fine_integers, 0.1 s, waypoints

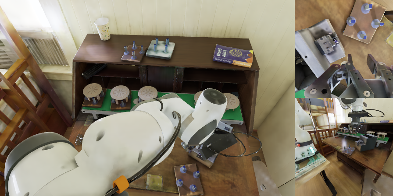R 329 -386 167, 0 4 -100, -40 92 4, 35. Camera -18 -202 947, 64 -1 -77, -6 -100 -4
32850,-38639,16715,-6366,30681,647,3546

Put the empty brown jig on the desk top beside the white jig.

28698,-37416,15702,-5850,28683,1930,3603
